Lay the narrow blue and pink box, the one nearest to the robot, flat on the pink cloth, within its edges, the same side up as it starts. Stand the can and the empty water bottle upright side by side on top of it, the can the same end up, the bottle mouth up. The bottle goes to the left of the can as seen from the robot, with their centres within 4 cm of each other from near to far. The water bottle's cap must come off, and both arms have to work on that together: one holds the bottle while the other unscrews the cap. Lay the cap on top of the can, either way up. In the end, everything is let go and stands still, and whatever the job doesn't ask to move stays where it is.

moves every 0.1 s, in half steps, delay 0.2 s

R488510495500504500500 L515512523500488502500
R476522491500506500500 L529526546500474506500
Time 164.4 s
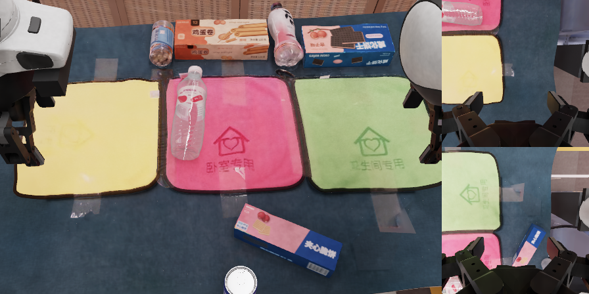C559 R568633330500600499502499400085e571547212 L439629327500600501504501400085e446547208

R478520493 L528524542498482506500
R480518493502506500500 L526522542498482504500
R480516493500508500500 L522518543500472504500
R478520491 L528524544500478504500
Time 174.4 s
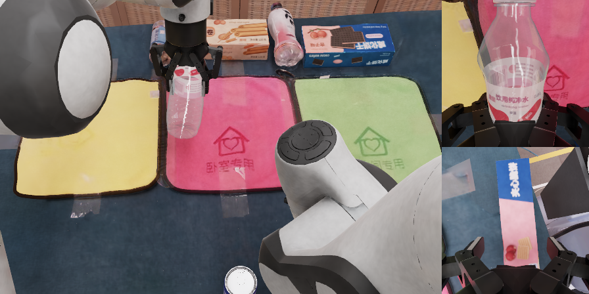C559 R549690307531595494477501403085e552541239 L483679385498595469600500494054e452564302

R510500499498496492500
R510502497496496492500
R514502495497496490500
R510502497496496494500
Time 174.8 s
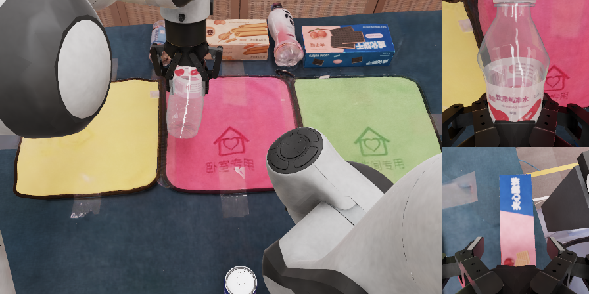C559 R553690305539592494481501402085e551541239 L483679385498595469600500494054e452564302

R510500495496494492500
R510500495496494492500
R504502498
hold
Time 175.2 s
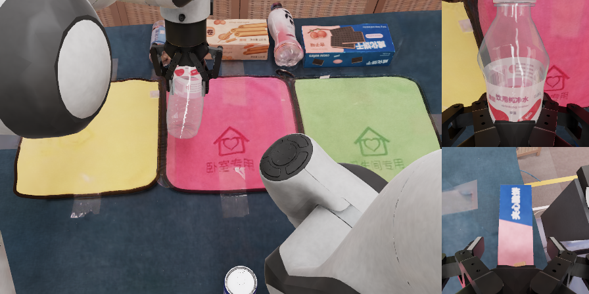C559 R556691304546589493485500401085e550541240 L483679385498595469600500494054e452564302

hold
hold
hold
hold
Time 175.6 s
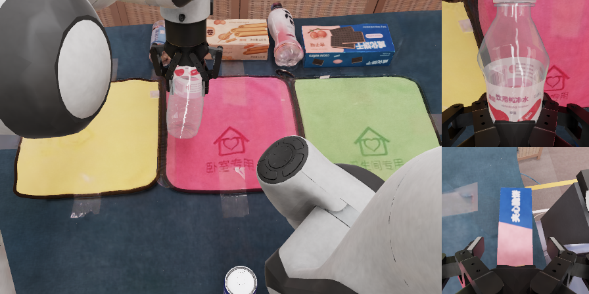C559 R557691304547588493486500401085e550541241 L483679385498595469600500494054e452564302

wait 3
R504522500
R508546498500502500500
R506556498
R504546502
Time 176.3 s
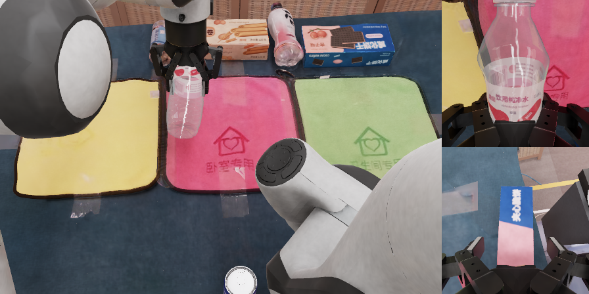C559 R557693304547588494486500401085e551541245 L483679385498595469600500494054e452564302

R504520506502500498460
R502508502502500498460
R502498502502500496460
R502498500502500498460
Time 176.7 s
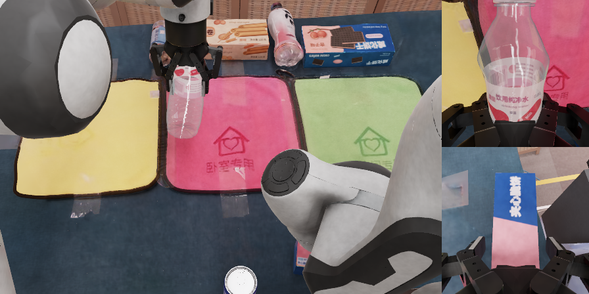C559 R558701304545589492484499401077e562541267 L483679385498595469600500494054e452564302

R502500498498500500460e496500496
R504500498498500500460
R504490498500500500460
R504478498500500500460
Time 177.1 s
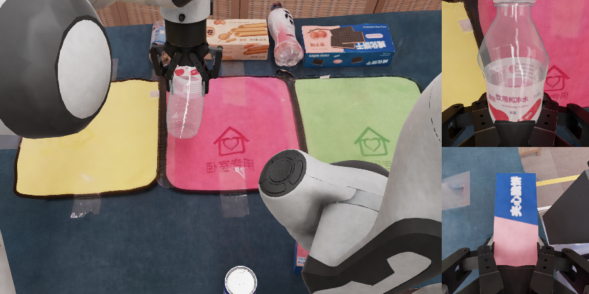C559 R557701304546588493485500401046e560541265 L483679385498595469600500494054e452564302

R500462508502498498460
R489456515
R489472519
R497488520
